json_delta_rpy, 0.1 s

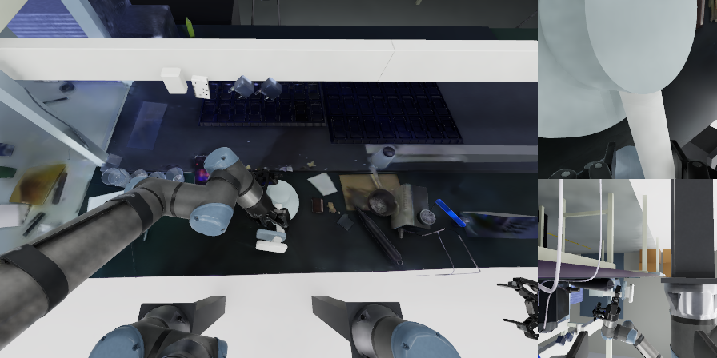R 84 -660 48, 22 96 -19, -97 23 -1, 88. L 293 -27 66, -33 -48 -81, -15 -82 55, 49. Camera 149 13 746, 42 -1 -91, 0 -100 1

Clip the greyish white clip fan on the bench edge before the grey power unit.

{"left": {"position": {"x": 0.1, "y": 0.0, "z": -0.3}, "grip": 0.09}}
